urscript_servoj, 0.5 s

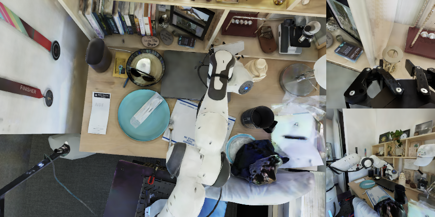R joints -9 59 2 -70 74 155 81, 875 -78 73, 70 34 -63, 43 -90 -1, 57. Camera 392 91 1285, 9 2 -100, 22 -97 0
servoj([-0.1542, 1.0309, 0.0360, -1.2211, 1.2956, 2.7079, 1.4188])
rq_move(92)

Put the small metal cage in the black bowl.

servoj([-0.1227, 1.1370, -0.0026, -1.0742, 1.2289, 2.7010, 1.5257])
